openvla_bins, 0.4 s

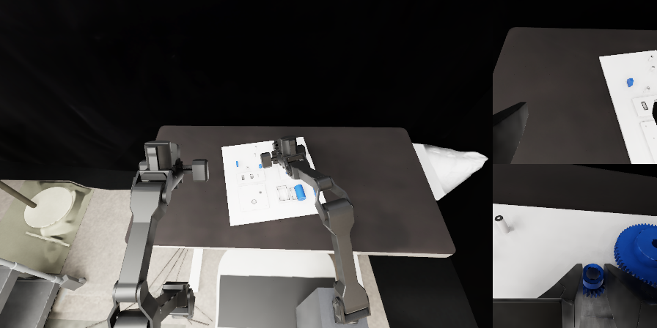R 138 -51 1138, -18 -30 94, 97 -22 12, 13. L -197 0 795, 3 -29 96, 100 -1 -4, 86. Camera 945, -3 -57 -82

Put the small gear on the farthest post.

84 109 119 127 117 116 24 128 128 128 128 128 128 254
